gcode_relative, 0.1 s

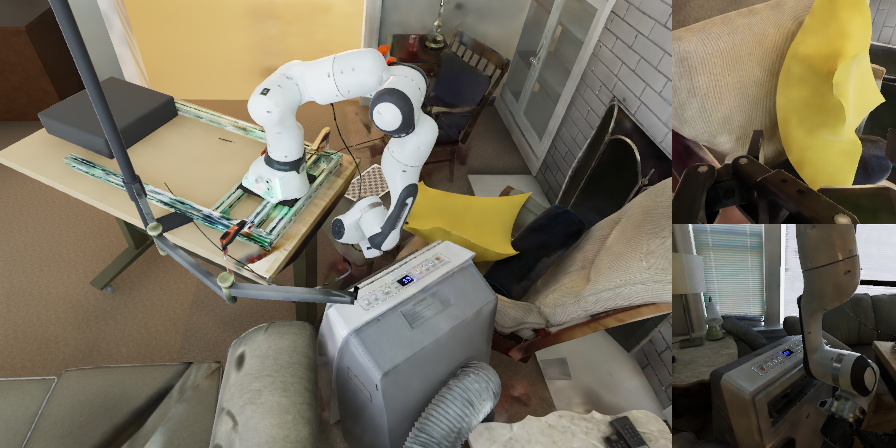R 345 169 178, 40 72 -56, 17 54 82, 84. Camera 599 -874 1298, -31 62 -72, 89 45 0

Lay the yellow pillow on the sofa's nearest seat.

G91 G1 X0.3 Y0.4 Z0.3
